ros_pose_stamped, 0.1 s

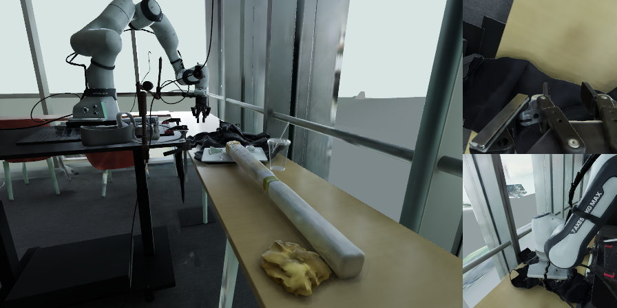R 497 312 117, -6 0 -100, 91 42 -5, 43. Camera 258 -1316 372, 25 93 -28, 96 -26 0
pose: {position: {x: 0.4973, y: 0.3122, z: 0.1171}, orientation: {x: -0.540, y: -0.841, z: 0.014, w: 0.025}}
gripper: {position: 0.0426}

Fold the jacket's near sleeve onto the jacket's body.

pose: {position: {x: 0.4814, y: 0.3068, z: 0.1323}, orientation: {x: -0.428, y: -0.901, z: -0.001, w: 0.069}}
gripper: {position: 0.0543}
